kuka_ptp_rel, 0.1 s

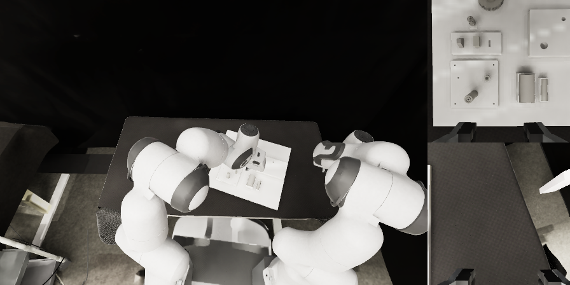R joints -33 5 5 -143 -1 147 34, 419 -468 158, 0 0 -100, -28 -96 0, 53. L joints -27 10 -9 -135 2 145 24, 416 -48 158, 0 0 -100, -28 -96 0, 41. Camera -145 49 1152, 57 4 -82, 7 -100 1

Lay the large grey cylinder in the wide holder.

R: GRIP(53.3)
L: GRIP(42.7)
